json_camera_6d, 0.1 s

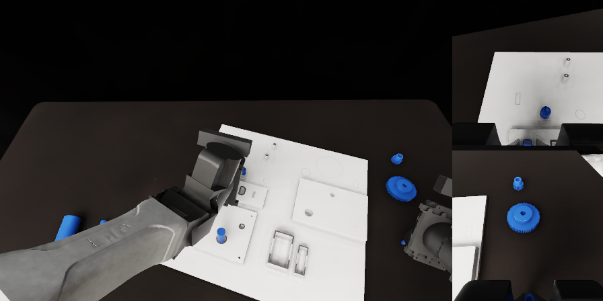R 362 176 525, 27 -10 96, 92 31 -23, 9. L 2 76 606, 26 -27 93, 95 25 -19, 20. Camera 559, -1 -59 -80
{"right": {"position": [0.362, 0.176, 0.525], "rotation": [0.274, -0.945, -0.177, 0.922, 0.310, -0.232], "gripper": 0.009}, "left": {"position": [0.002, 0.076, 0.606], "rotation": [0.183, -0.929, -0.320, 0.949, 0.252, -0.189], "gripper": 0.020}}

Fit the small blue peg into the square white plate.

{"right": {"position": [0.362, 0.176, 0.525], "rotation": [0.274, -0.945, -0.177, 0.922, 0.310, -0.232], "gripper": 0.000}, "left": {"position": [0.007, 0.059, 0.594], "rotation": [0.154, -0.917, -0.367, 0.949, 0.241, -0.204], "gripper": 0.020}}
